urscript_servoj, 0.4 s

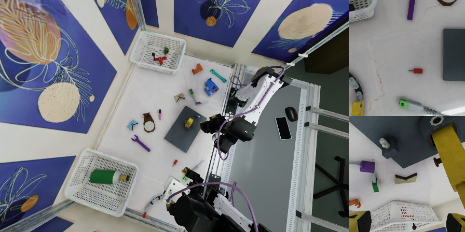R joints 74 98 88 -87 34 -58, 172 -62 177, 50 -25 -83, 67 72 18, 56. L joints -13 69 96 -85 0 0, 238 248 316, 51 -11 -85, -21 -98 0, 93. Camera 293 115 847, 8 -22 -97, -95 -31 -1
servoj([1.2921, 1.7071, 1.5323, -1.5128, 0.5918, -1.0130]) # right
rq_move(100) # right
servoj([-0.2223, 1.1978, 1.6669, -1.4781, -0.0036, 0.0005]) # left
rq_move(0) # left

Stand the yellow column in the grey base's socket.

servoj([1.3485, 1.8103, 1.3949, -1.2826, 0.7953, -1.2886]) # right
servoj([-0.2223, 1.1978, 1.6669, -1.4764, -0.0036, 0.0004]) # left
